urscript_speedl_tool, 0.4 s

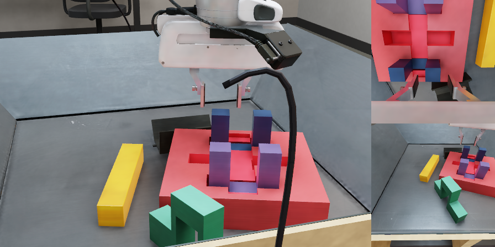R 58 264 719, 0 100 0, -100 0 7, 53. Camera 390, 0 39 92, 100 0 0

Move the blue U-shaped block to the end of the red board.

speedl(in_tool([-0.001, -0.003, 0.048, 0.00, 0.00, 0.00]), a=5)
rq_move(85)
